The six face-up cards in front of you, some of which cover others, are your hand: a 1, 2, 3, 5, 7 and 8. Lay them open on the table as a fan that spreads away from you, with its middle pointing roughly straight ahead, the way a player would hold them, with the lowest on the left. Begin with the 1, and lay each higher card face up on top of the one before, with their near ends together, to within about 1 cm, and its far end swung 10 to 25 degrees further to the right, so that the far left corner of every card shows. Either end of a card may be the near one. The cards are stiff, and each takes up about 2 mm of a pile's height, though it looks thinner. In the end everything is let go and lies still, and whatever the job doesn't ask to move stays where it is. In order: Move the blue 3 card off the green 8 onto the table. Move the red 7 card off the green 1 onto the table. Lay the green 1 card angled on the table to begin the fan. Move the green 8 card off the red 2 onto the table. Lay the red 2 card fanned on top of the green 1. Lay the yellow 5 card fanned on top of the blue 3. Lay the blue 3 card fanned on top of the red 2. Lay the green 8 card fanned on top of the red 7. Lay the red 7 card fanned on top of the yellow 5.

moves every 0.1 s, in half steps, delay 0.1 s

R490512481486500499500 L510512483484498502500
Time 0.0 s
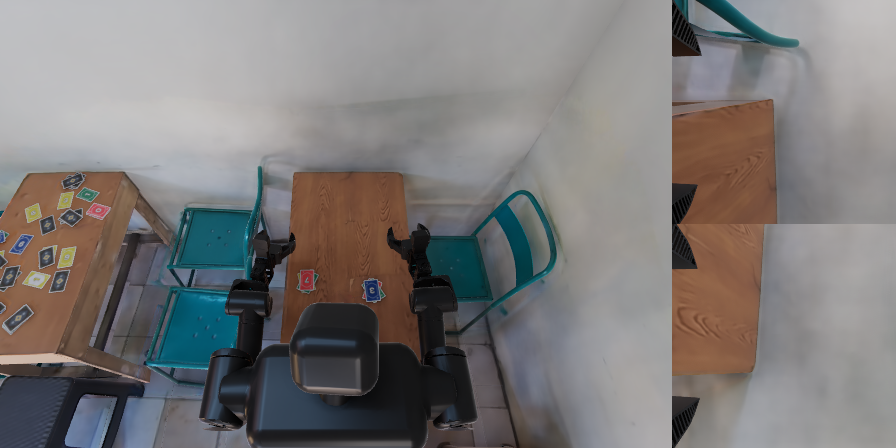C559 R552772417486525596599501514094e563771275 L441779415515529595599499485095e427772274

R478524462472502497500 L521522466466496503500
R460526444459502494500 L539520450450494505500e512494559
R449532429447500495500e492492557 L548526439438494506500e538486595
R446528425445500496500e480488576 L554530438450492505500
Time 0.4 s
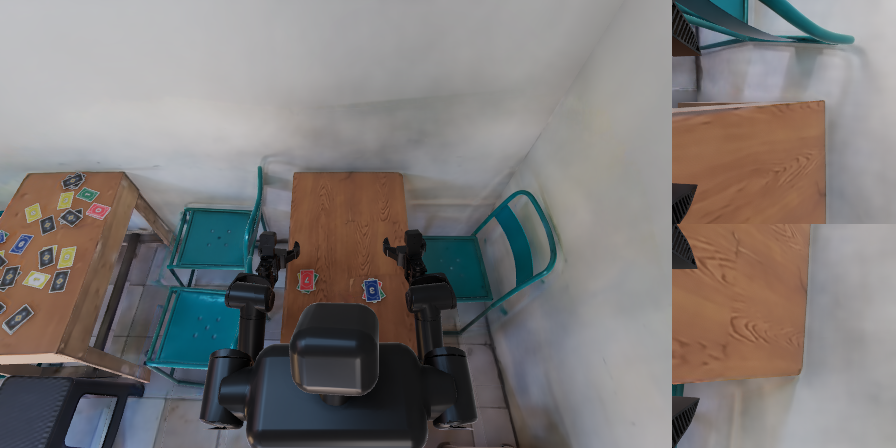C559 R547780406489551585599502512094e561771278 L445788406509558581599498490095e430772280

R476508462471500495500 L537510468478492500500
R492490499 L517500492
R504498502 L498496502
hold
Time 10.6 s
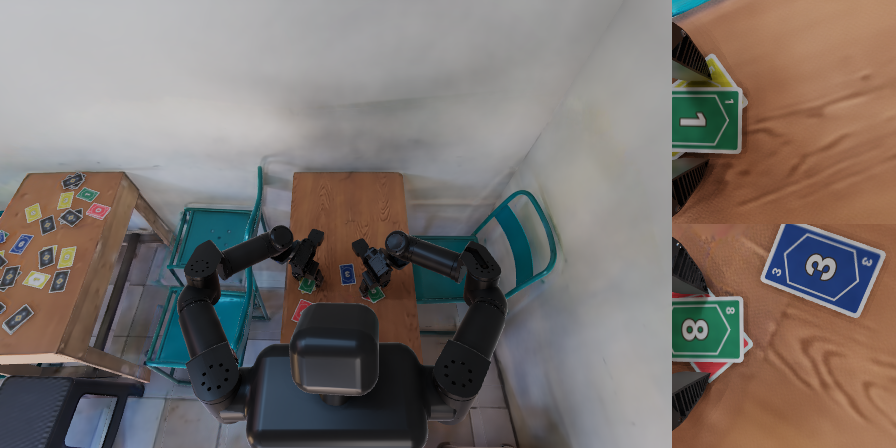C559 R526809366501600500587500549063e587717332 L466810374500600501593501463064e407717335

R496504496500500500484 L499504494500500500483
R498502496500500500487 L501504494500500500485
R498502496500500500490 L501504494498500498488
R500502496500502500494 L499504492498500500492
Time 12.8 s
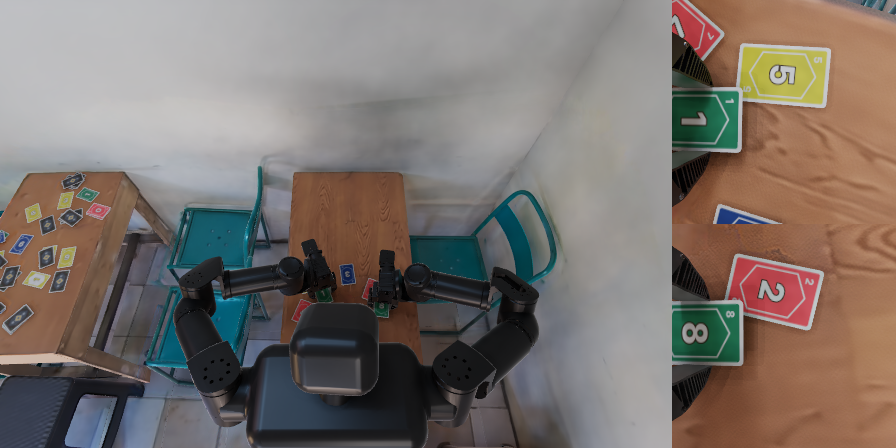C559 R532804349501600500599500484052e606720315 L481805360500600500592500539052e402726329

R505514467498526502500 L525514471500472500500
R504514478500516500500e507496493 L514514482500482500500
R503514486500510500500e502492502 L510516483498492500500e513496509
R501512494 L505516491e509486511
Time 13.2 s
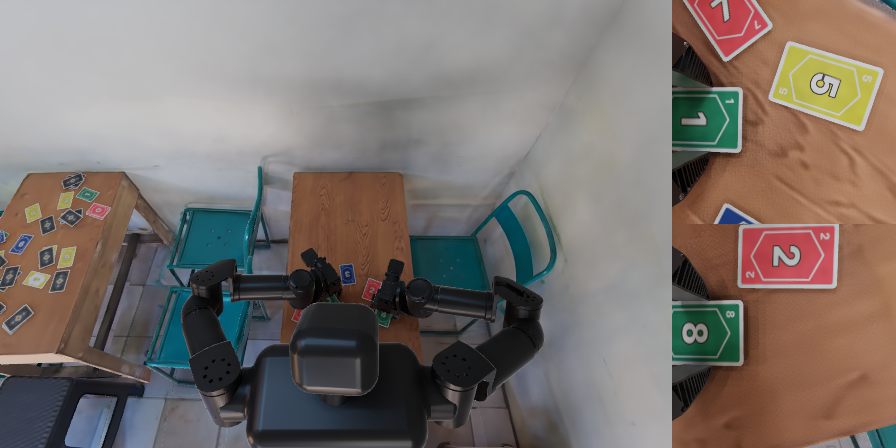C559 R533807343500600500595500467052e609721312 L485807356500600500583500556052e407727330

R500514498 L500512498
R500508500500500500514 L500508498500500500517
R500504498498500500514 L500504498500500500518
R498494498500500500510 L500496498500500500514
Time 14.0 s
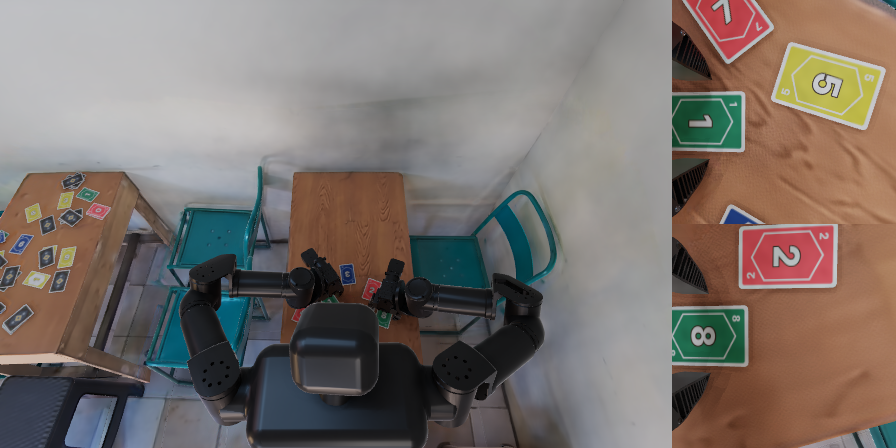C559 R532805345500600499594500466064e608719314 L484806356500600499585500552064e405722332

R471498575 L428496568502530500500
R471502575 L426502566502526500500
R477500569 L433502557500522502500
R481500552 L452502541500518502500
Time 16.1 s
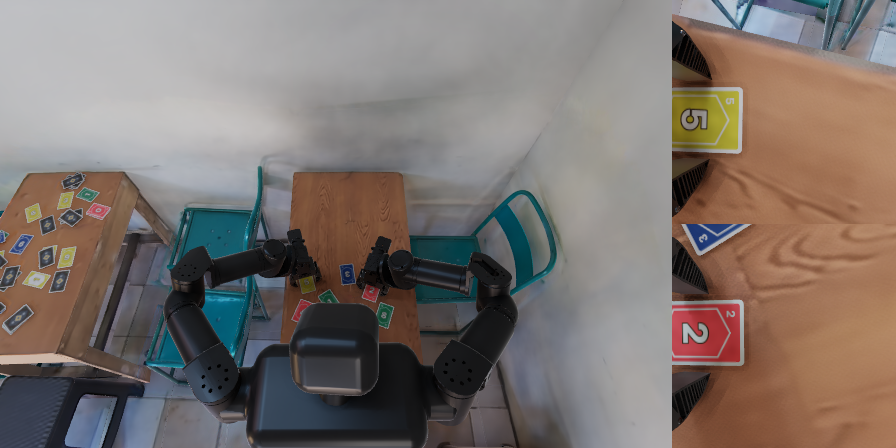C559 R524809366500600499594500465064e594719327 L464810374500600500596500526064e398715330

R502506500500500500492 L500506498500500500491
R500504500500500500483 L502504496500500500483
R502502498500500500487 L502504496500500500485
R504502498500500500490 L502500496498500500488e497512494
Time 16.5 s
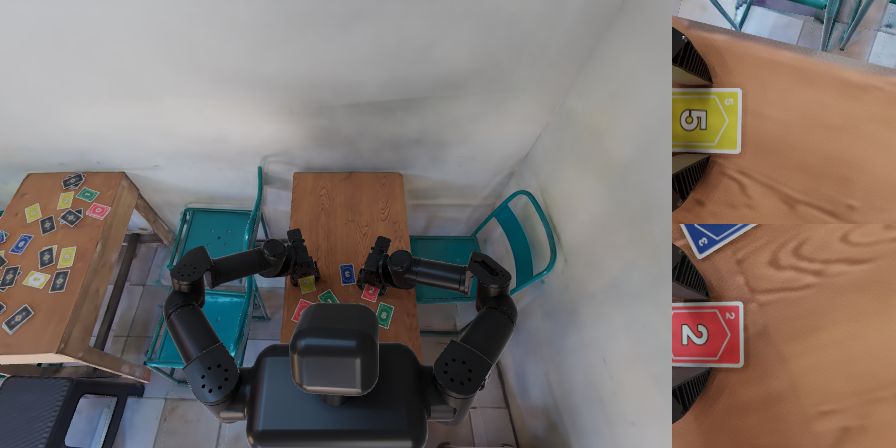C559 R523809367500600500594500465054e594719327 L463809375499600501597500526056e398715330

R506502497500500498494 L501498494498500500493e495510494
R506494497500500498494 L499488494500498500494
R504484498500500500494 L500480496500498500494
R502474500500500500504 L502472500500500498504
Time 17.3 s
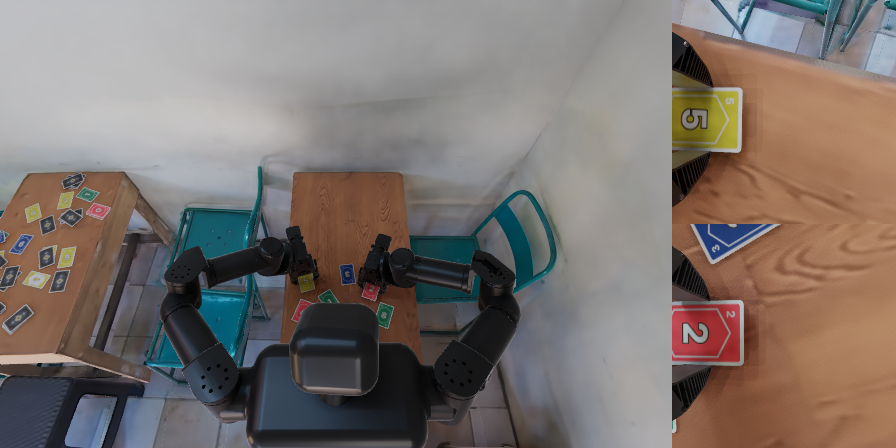C559 R524805366500600500594500465052e595717327 L463804374500600500596500526052e396714329

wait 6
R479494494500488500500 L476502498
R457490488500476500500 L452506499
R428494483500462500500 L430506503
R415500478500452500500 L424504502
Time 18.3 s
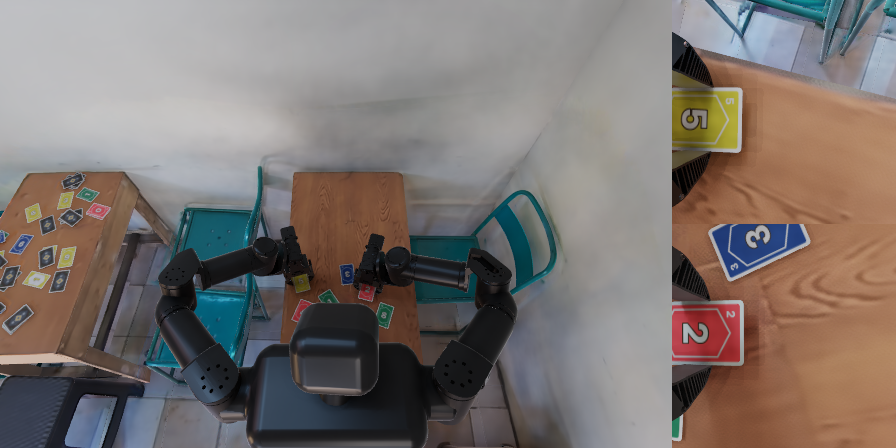C559 R518803365500600500597500477052e591717329 L457804373500600500597500526052e392713327

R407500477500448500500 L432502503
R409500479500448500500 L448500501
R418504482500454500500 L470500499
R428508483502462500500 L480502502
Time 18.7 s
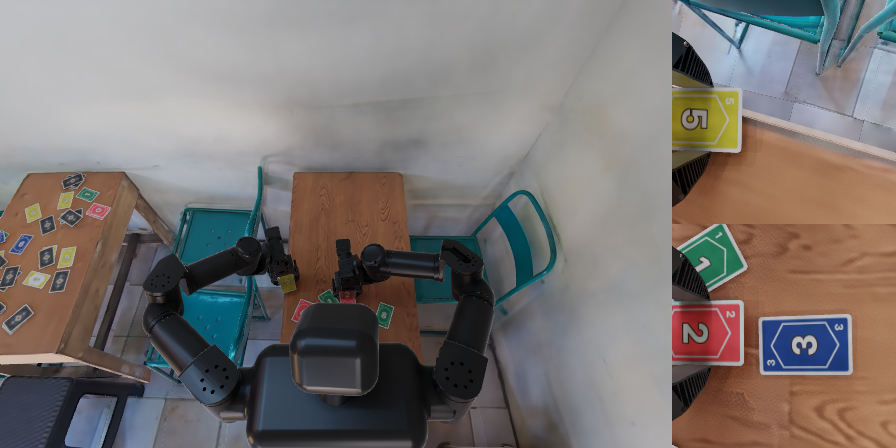C559 R499803359500600499599500514052e577717337 L445804374500600500596500526052e386712322

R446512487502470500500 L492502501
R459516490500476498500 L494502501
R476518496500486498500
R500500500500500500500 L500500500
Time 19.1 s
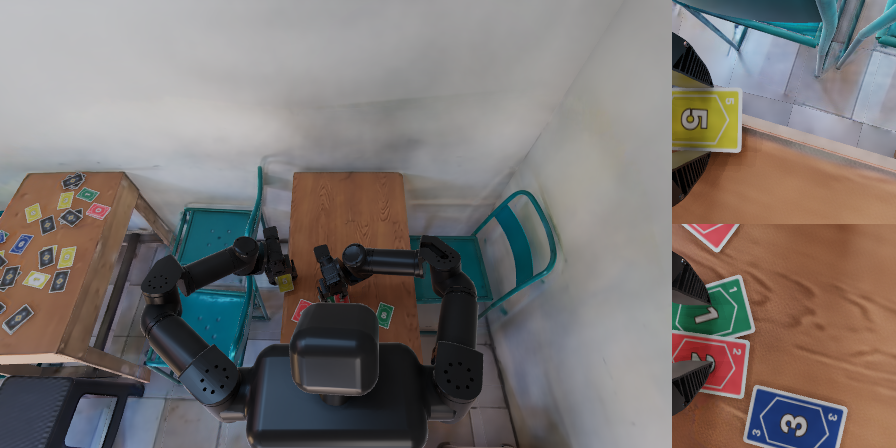C559 R489805357500600500594500534046e566717340 L444804374500600500596500526052e386711321

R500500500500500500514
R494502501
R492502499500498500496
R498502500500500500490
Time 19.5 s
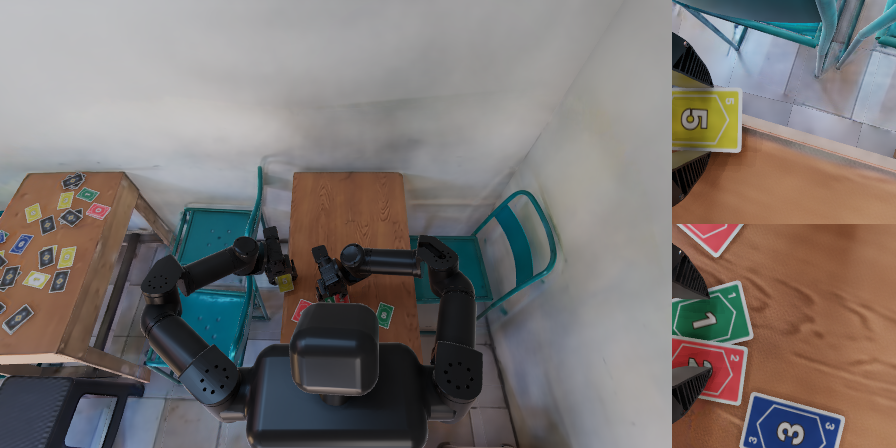C559 R488805357500600499594500534056e565717340 L444804374500600500596500526052e386711321

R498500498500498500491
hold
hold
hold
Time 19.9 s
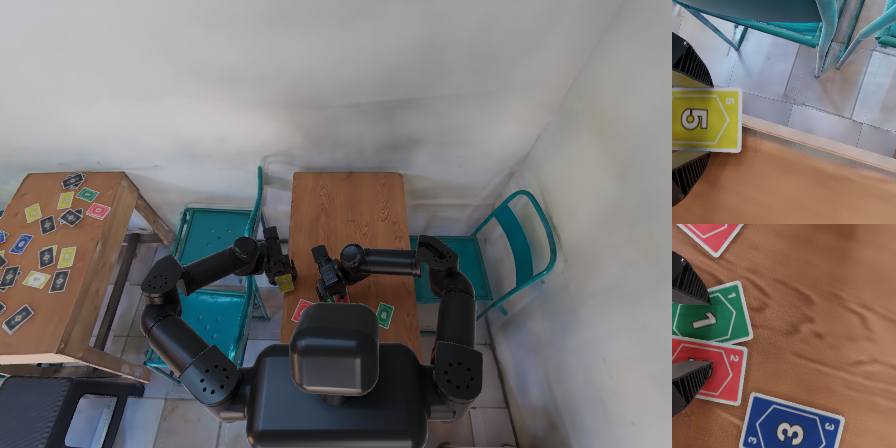C559 R488805357500600499594500535047e564717340 L444804374500600500596500526052e386711321

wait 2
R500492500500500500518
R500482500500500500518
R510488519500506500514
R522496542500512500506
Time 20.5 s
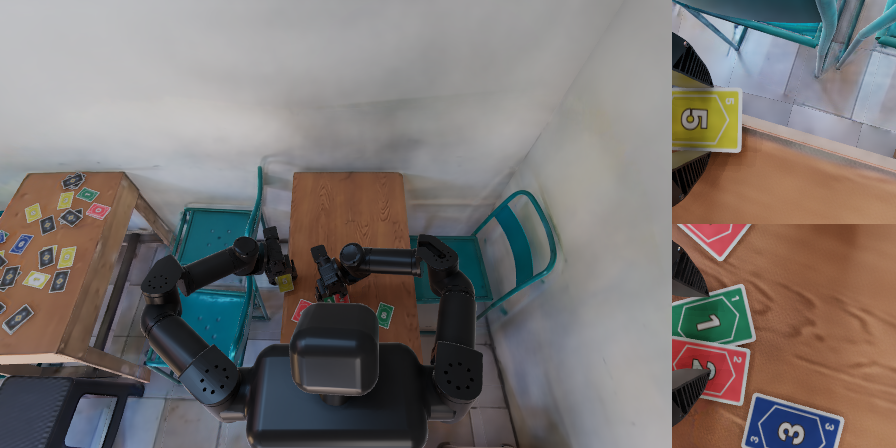C559 R488804357500600499594500535061e564716340 L444804374500600500596500526052e386711321

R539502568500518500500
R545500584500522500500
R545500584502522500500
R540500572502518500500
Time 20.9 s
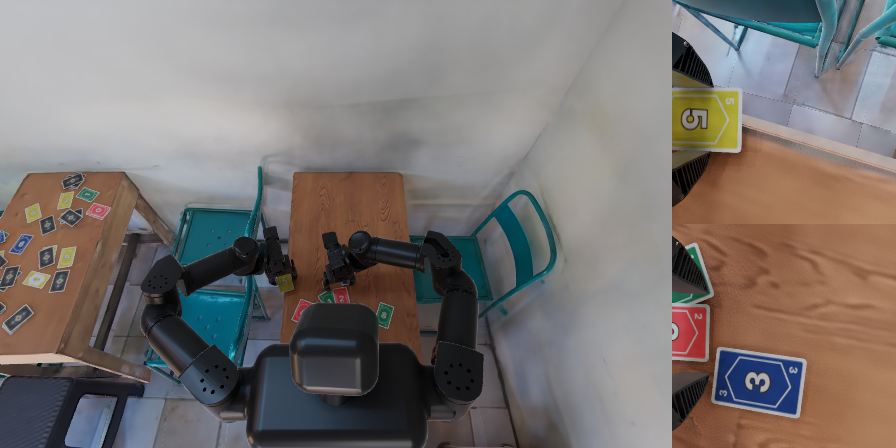C559 R495804370500600499597500523064e566715340 L444804374500600500596500526052e386711321

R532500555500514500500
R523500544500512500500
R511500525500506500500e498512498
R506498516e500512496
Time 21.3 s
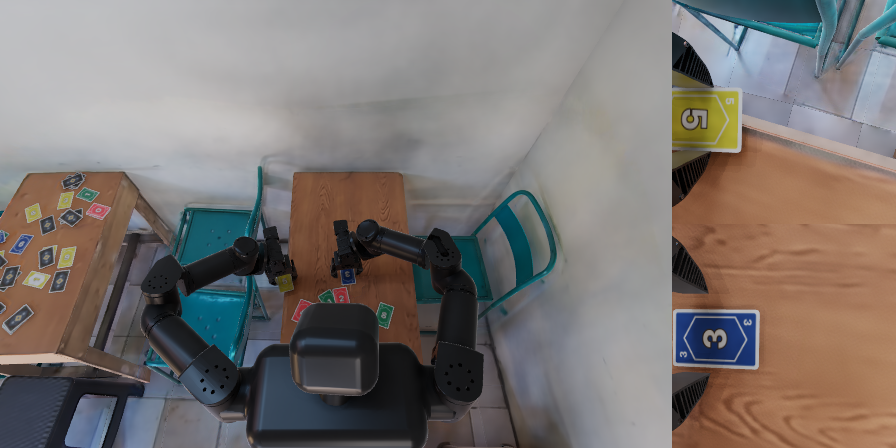C559 R501804381501600500599499514064e565714341 L444804374500600500596500526052e386711321

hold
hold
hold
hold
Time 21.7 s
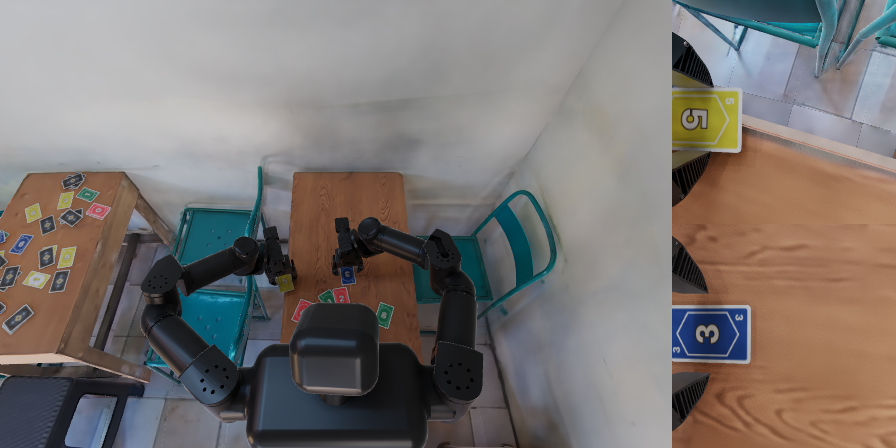C559 R502804382501600500599499514064e565716340 L444804374500600500596500526052e386711321

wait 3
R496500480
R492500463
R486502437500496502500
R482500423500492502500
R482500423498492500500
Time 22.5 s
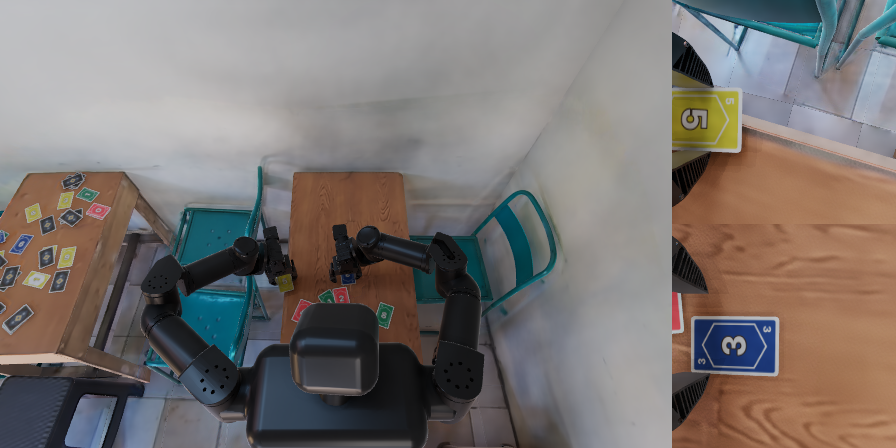C559 R499804374500600500599499515064e569717339 L444804374500600500596500526052e386711321

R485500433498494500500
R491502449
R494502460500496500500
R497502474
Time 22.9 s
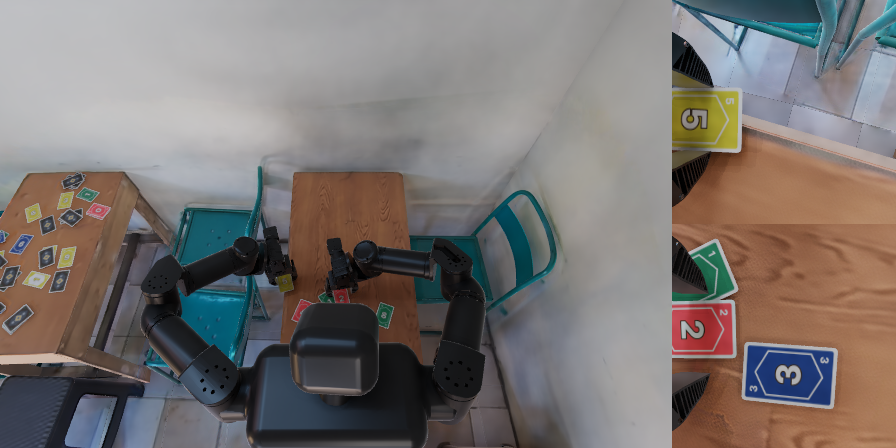C559 R496804361500600500598500519064e572719338 L444804374500600500596500526052e386711321

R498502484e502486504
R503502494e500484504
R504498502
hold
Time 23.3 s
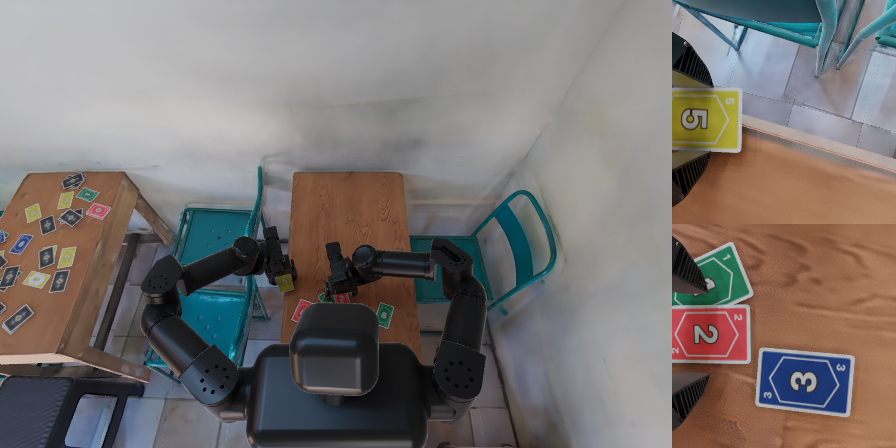C559 R496804359500600500598500520064e573718338 L444804374500600500596500526052e386711321

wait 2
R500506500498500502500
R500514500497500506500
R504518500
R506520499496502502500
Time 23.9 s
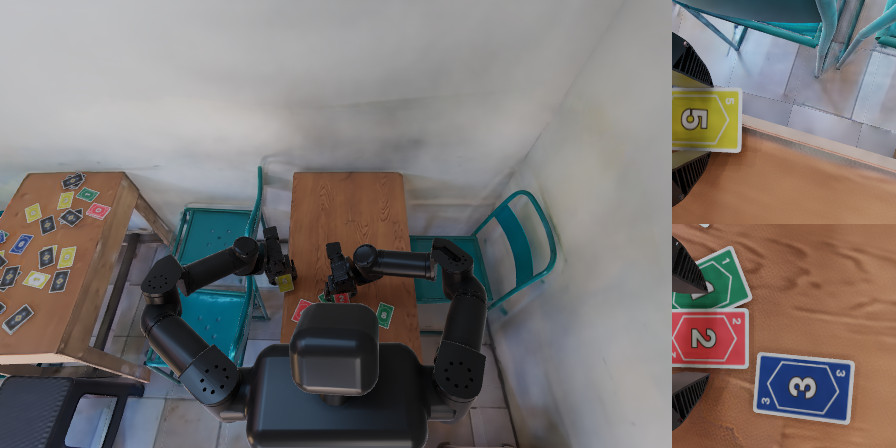C559 R495806359498600499598503520064e573718338 L444804374500600500596500526052e386711321

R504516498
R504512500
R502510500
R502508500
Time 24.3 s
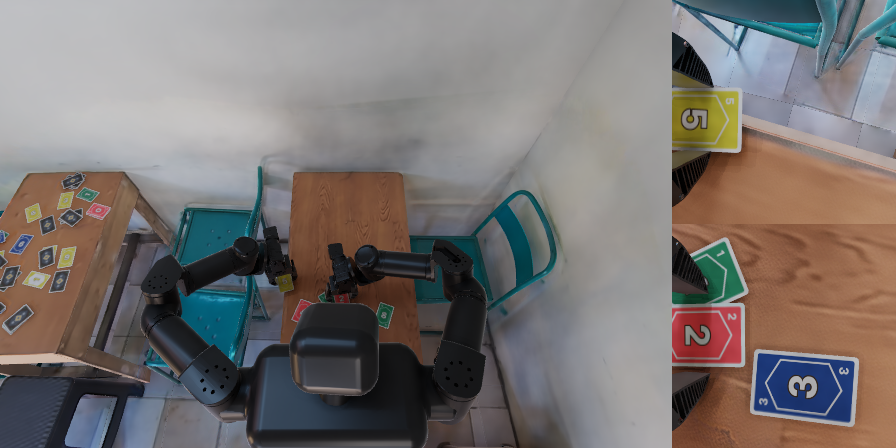C559 R496808359496600498598504519064e573719337 L444804374500600500596500526052e386711321

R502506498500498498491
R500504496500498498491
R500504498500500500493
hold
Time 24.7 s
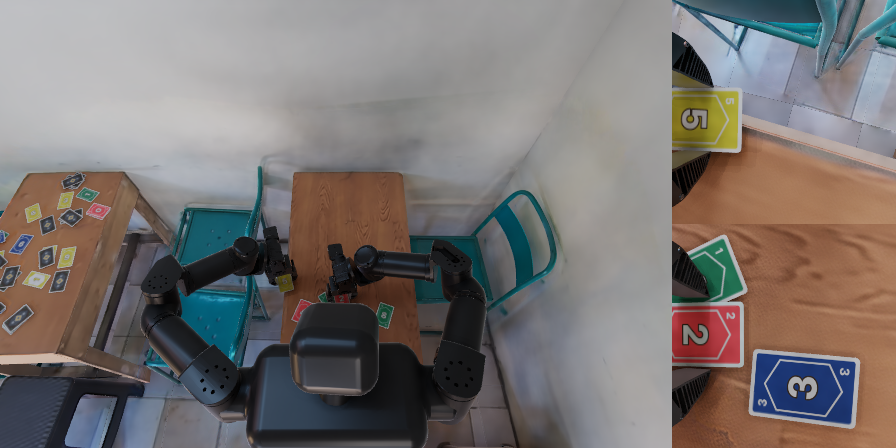C559 R496809359497600498598503520058e573719337 L444804374500600500596500526052e386711321

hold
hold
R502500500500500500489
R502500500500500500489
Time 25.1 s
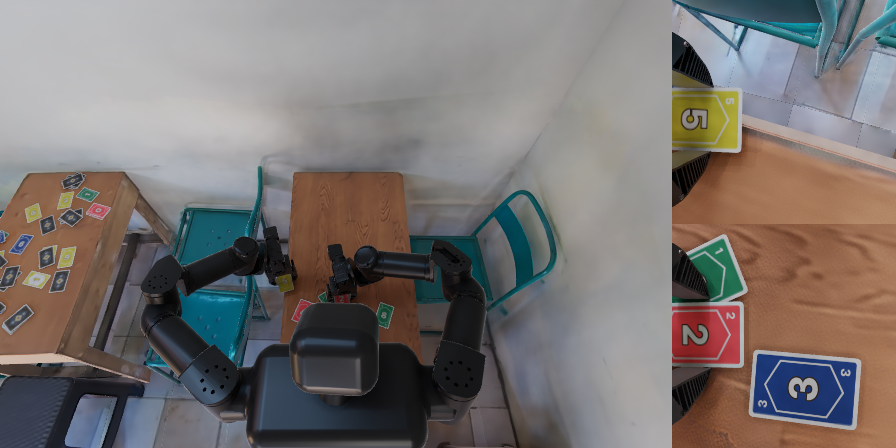C559 R496809358497600498598504520056e573719337 L444804374500600500596500526052e386711321

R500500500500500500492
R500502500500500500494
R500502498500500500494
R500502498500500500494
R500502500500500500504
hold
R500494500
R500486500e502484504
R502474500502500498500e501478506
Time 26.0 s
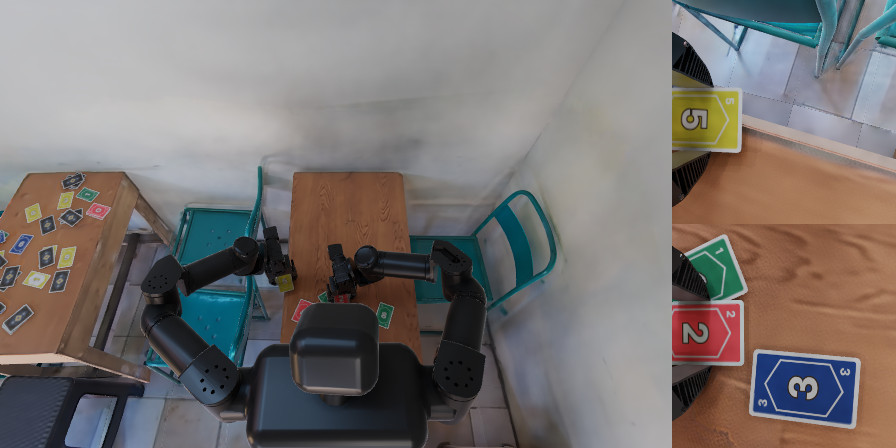C559 R496808358497600497598504520052e573719337 L444804374500600500596500526052e386711321

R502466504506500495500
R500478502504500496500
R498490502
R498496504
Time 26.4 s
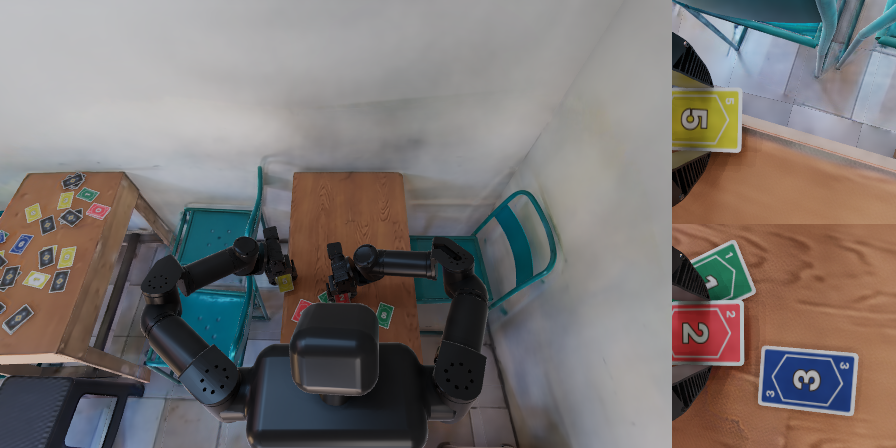C559 R496804358499600499598501520052e574716338 L444804374500600500596500526052e386711321

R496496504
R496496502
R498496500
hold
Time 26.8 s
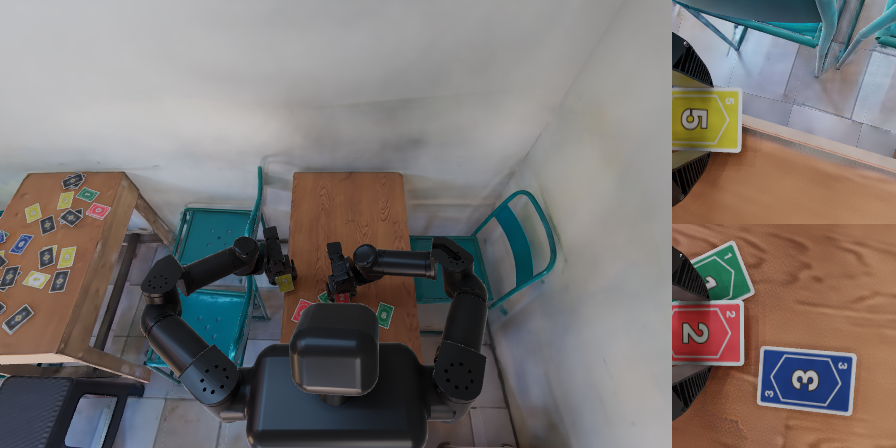C559 R496804358500600499598501520052e573716338 L444804374500600500596500526052e386711321

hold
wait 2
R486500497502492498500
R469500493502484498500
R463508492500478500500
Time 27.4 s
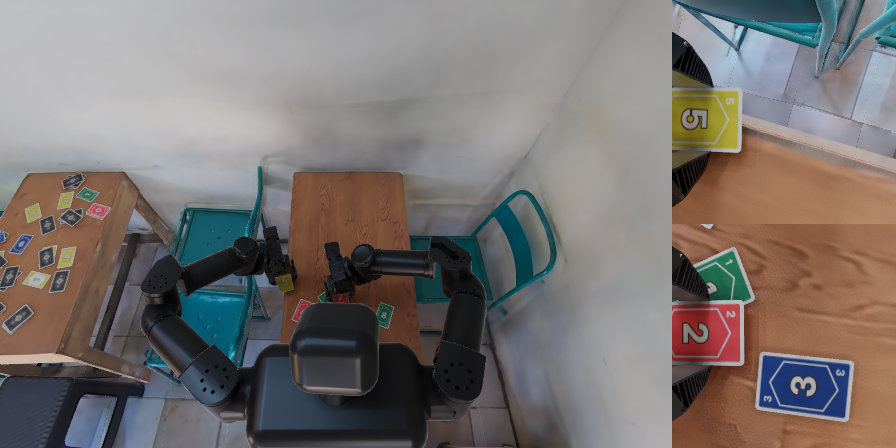C559 R494804358500600500597500523052e571716339 L444804374500600500596500526052e386711321

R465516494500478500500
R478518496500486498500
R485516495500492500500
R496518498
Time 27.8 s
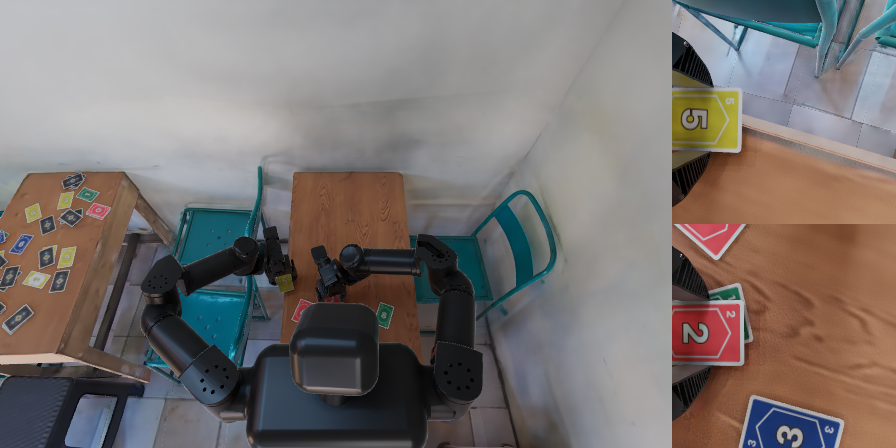C559 R487806357500600500594500535052e564716341 L444804374500600500596500526052e386711321

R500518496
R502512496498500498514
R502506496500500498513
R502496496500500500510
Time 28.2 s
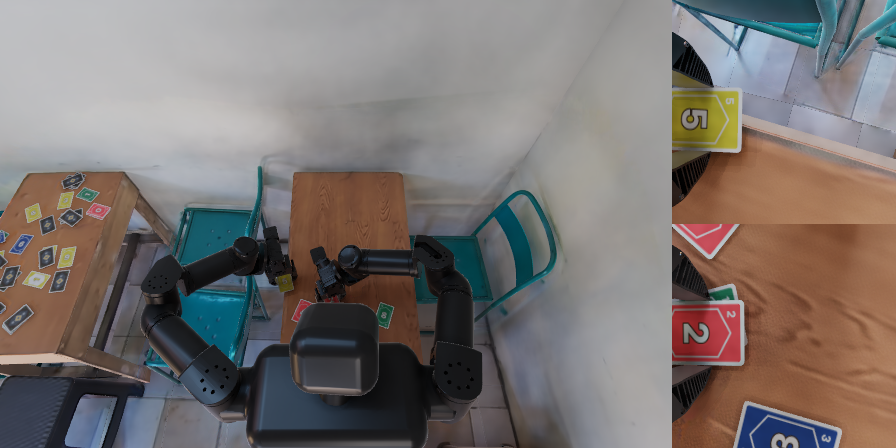C559 R487808357500600500593500536057e563717340 L444804374500600500596500526052e386711321

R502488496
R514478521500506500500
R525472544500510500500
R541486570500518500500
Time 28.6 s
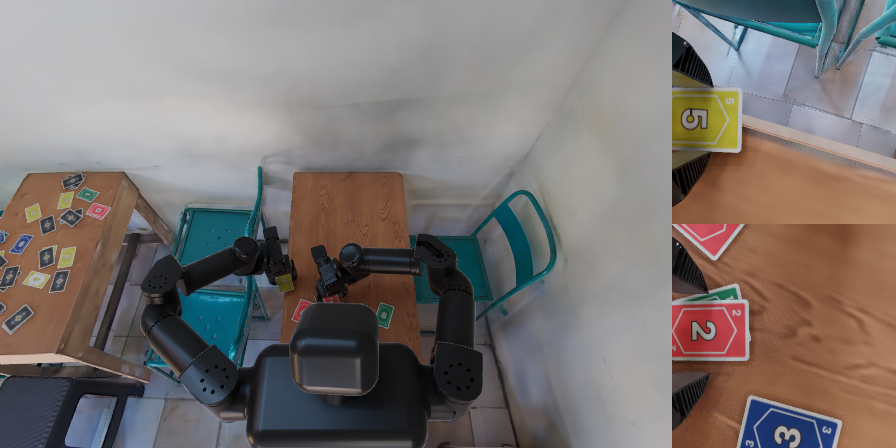C559 R488805358500600499594500534064e564716341 L444804374500600500596500526052e386711321

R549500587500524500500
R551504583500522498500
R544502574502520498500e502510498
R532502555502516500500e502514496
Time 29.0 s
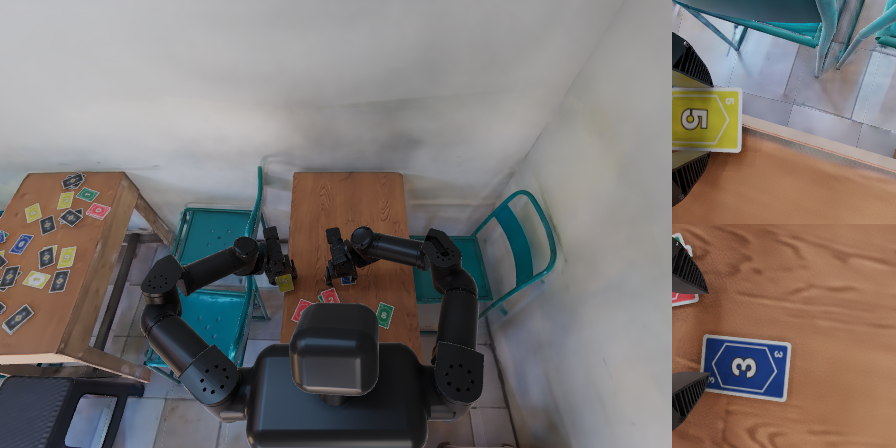C559 R497804374500600500598500520064e566714341 L444804374500600500596500526052e386711321

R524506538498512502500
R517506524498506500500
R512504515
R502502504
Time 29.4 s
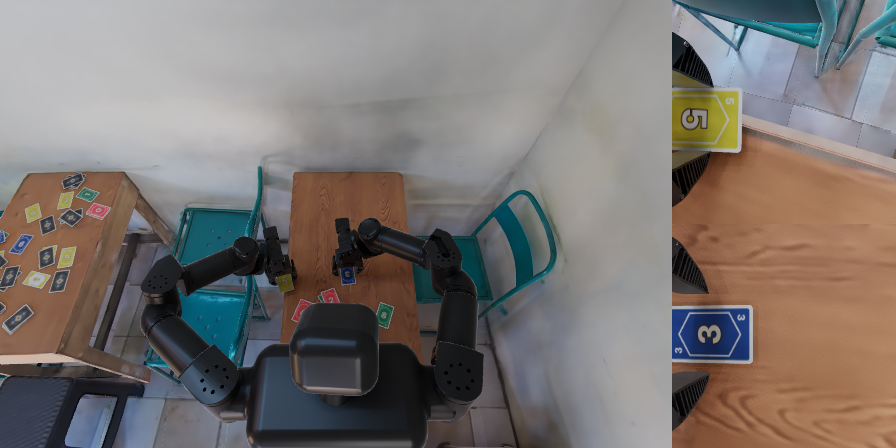C559 R502804382500600500599500513064e565715341 L444804374500600500596500526052e386711321

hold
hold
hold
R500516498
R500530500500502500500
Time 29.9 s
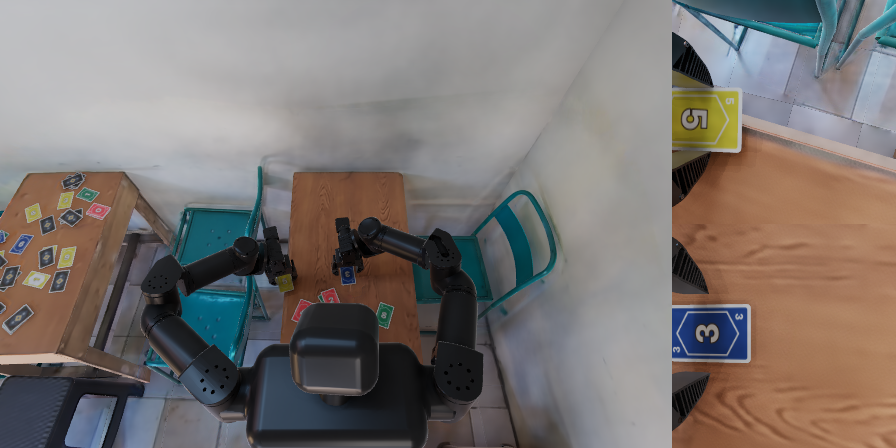C559 R502804383500600500599500513064e565715341 L444804374500600500596500526052e386711321

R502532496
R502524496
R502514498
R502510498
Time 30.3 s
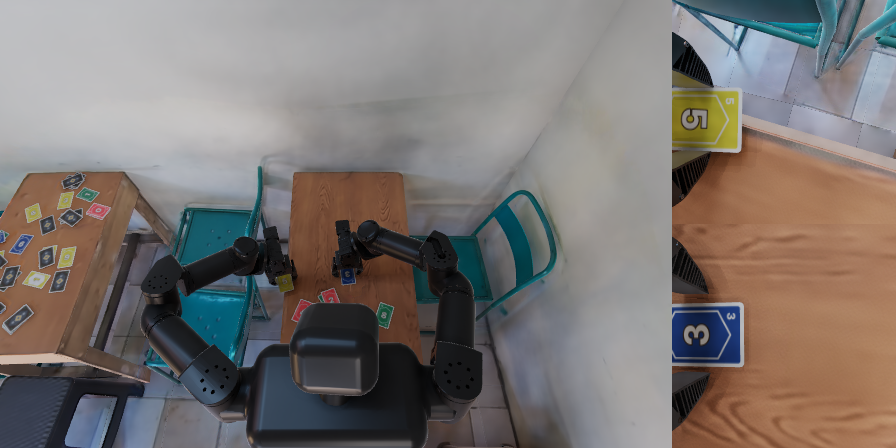C559 R502809383500600500599500512064e564717340 L444804374500600500596500526052e386711321

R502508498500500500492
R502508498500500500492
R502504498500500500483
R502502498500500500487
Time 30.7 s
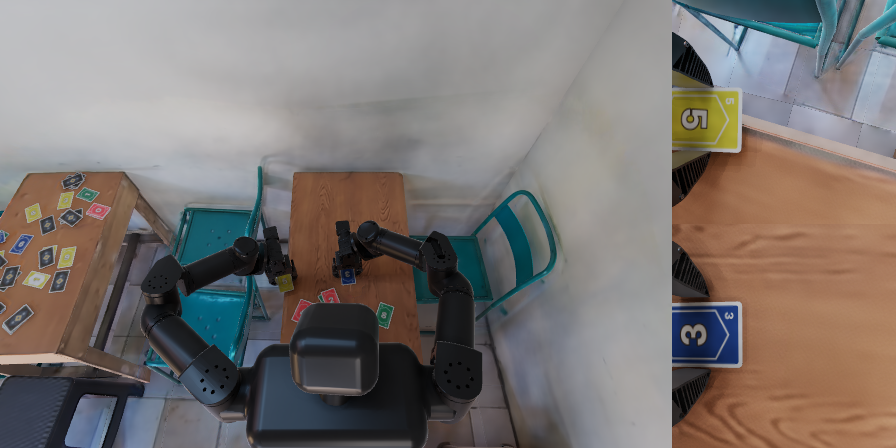C559 R501809383500600500599500512057e564717340 L444804374500600500596500526052e386711321

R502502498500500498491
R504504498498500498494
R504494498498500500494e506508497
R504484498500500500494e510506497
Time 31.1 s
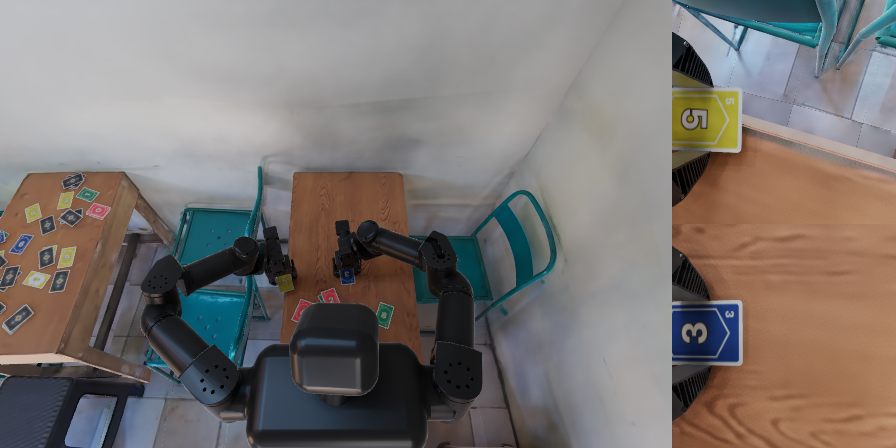C559 R501809383500600500599500513052e563717340 L444804374500600500596500526052e386711321

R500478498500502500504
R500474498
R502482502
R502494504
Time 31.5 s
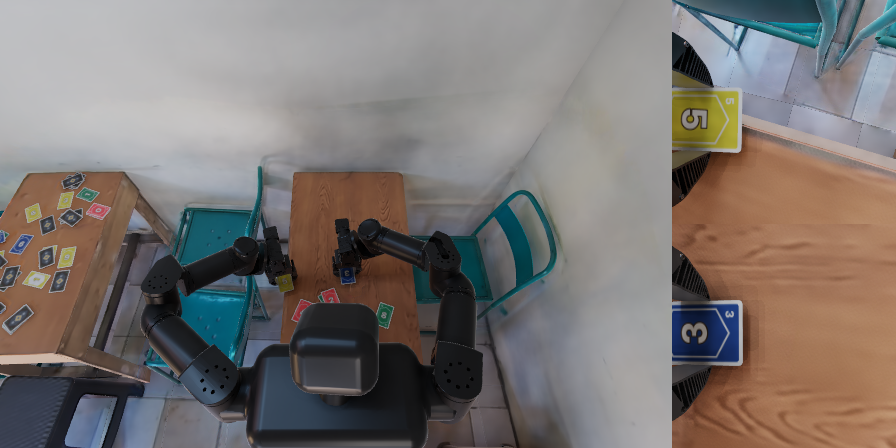C559 R501804382500600500599500512052e565717340 L444804374500600500596500526052e386711321

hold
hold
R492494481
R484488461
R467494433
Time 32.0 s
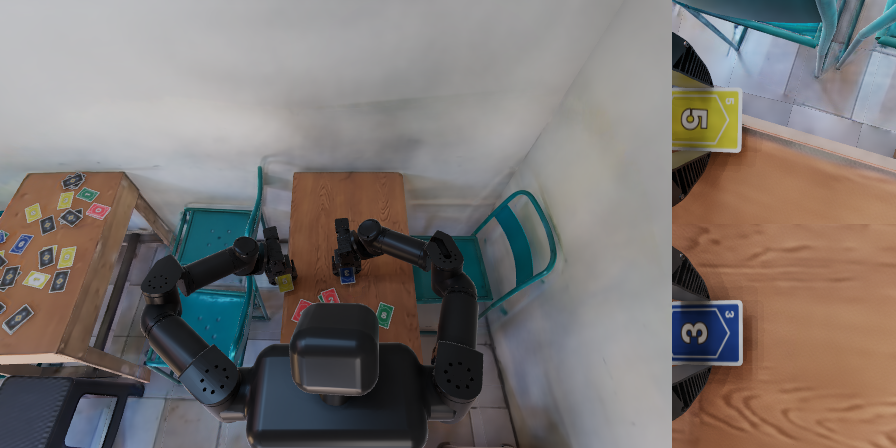C559 R501803380501600500599499511052e566717340 L444804374500600500596500526052e386711321

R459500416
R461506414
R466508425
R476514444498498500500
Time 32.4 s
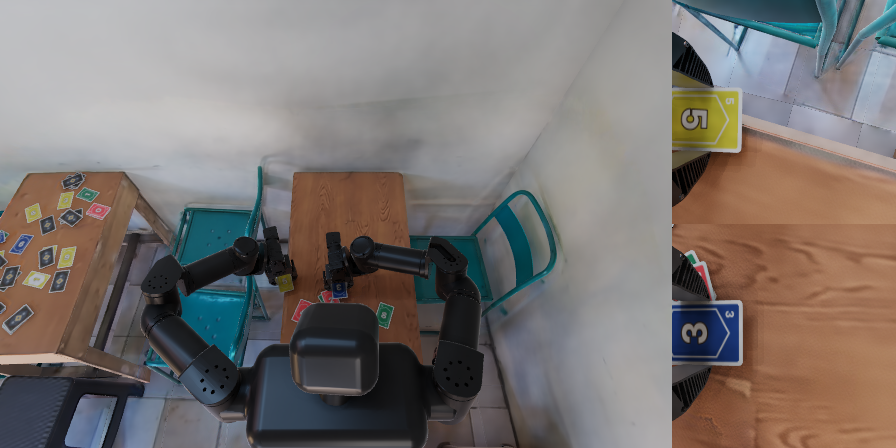C559 R493803366500600500599499511052e569719338 L444804374500600500596500526052e386711321

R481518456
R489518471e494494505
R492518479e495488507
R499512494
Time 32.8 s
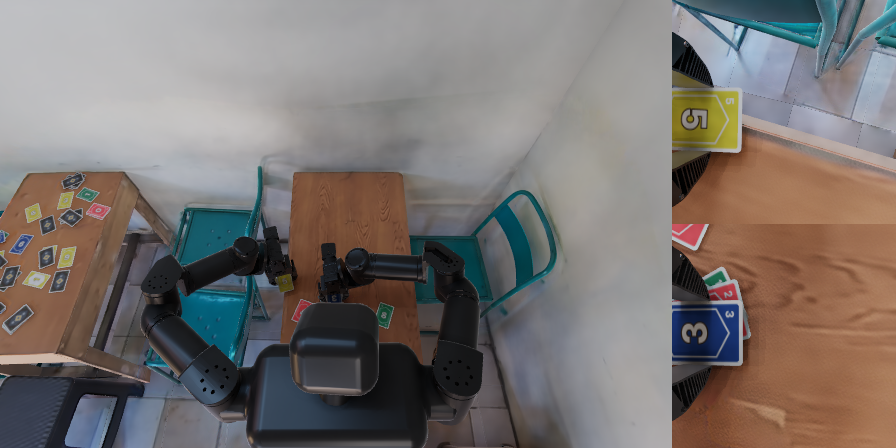C559 R490806358500600499599500512052e568721338 L444804374500600500596500526052e386711321

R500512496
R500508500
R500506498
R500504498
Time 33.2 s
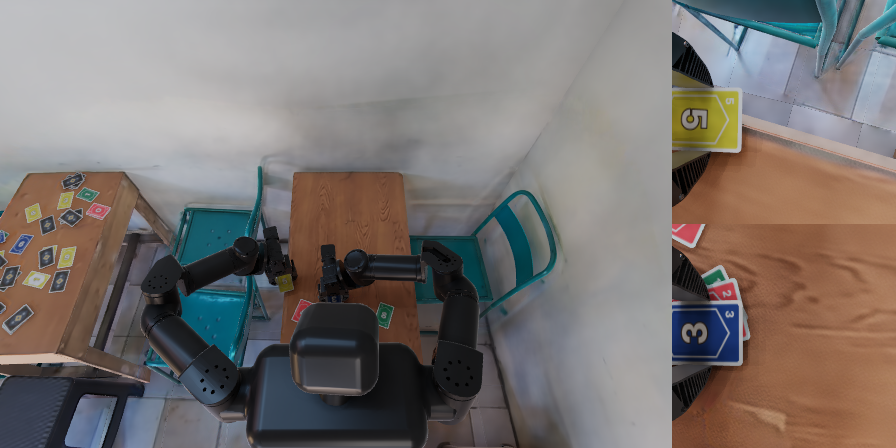C559 R489807358500600499599500512052e568720338 L444804374500600500596500526052e386711321

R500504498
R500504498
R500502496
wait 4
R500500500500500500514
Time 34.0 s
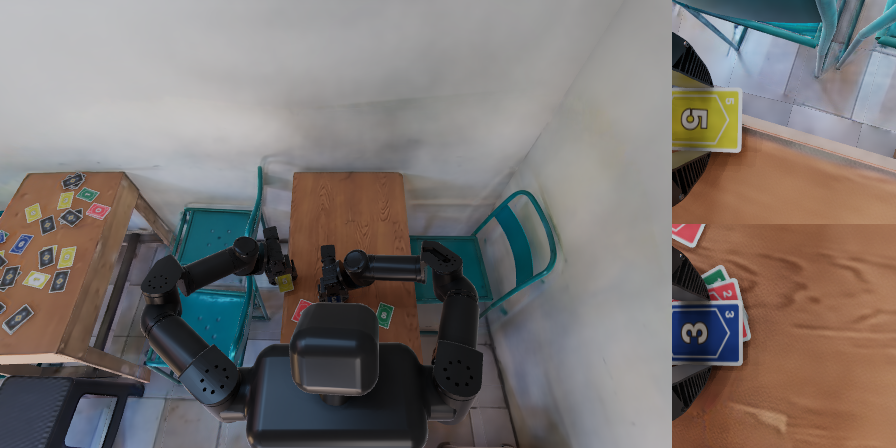C559 R489807357500600499599500512052e568721338 L444804374500600500596500526052e386711321

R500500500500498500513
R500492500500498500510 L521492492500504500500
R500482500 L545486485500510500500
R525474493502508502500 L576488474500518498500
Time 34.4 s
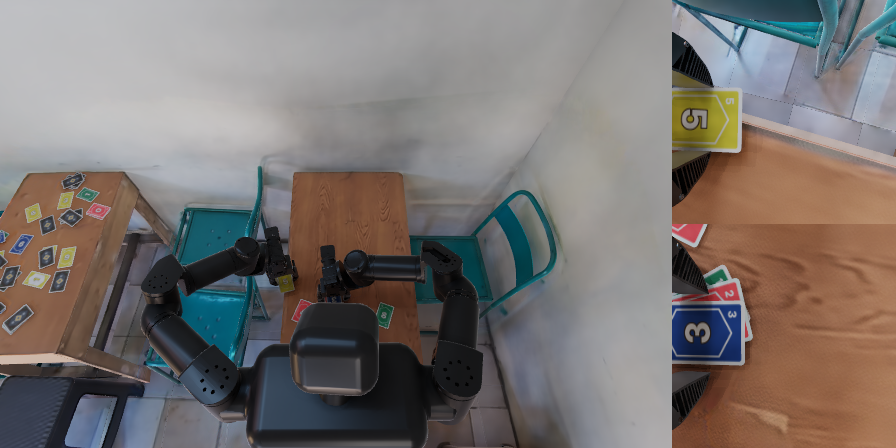C559 R489807357501600499599499513064e569720338 L446803373500600500597500525052e387712322

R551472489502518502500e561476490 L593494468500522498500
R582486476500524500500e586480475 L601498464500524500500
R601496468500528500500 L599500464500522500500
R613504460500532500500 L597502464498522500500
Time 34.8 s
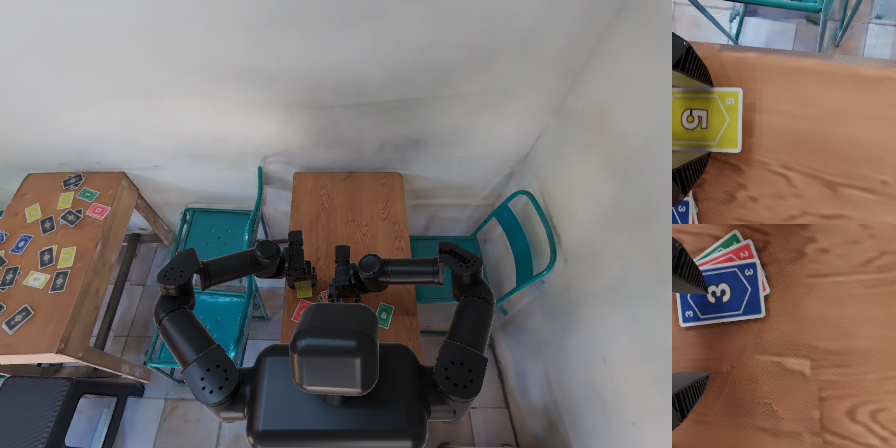C559 R502803354500600500600500499064e581717334 L465802367500600500600500510052e394713328

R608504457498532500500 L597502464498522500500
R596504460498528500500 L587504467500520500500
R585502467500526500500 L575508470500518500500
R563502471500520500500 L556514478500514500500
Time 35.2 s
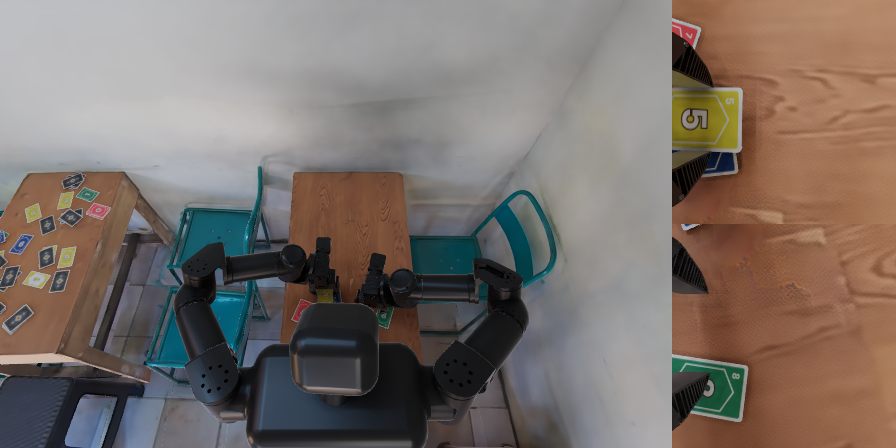C559 R523804346500600500597500476064e601717322 L484802360500600500600500495052e406715335

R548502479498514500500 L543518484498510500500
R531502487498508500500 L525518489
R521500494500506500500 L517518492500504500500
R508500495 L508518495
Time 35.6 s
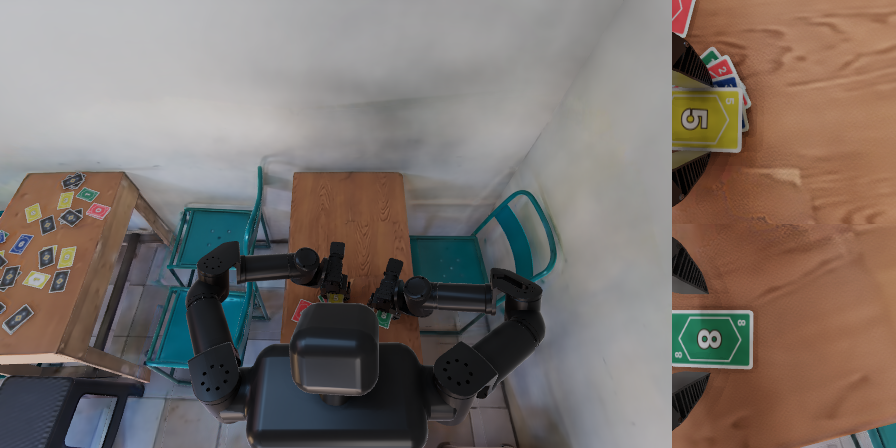C559 R532804343500600500594500467064e608715315 L492805357500600500599500488052e413717337

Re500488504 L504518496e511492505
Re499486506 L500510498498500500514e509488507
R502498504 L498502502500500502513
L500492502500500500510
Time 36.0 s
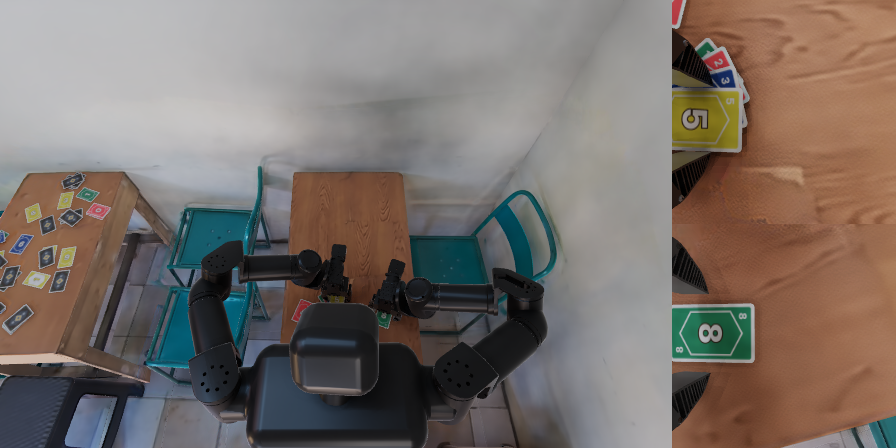C559 R533805342500600500594500466064e609714315 L492807357500600500599500488057e414716338

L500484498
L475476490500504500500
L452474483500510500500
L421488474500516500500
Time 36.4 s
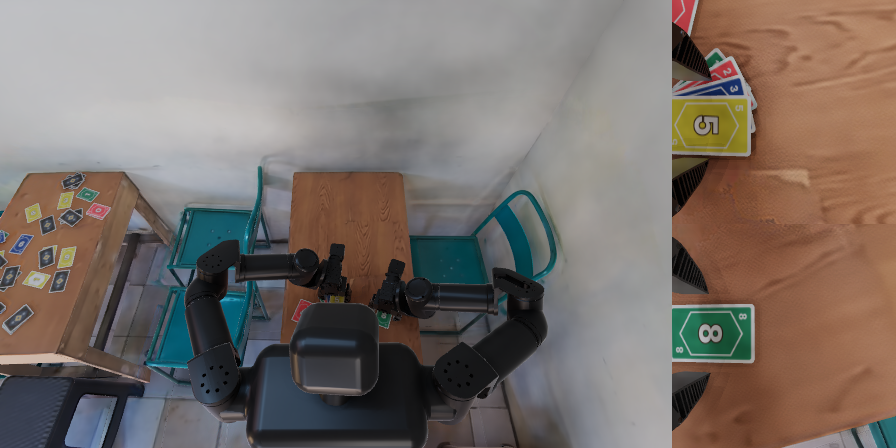C559 R533804342500600500594500466064e609714315 L489804355500600500599500485064e411714337

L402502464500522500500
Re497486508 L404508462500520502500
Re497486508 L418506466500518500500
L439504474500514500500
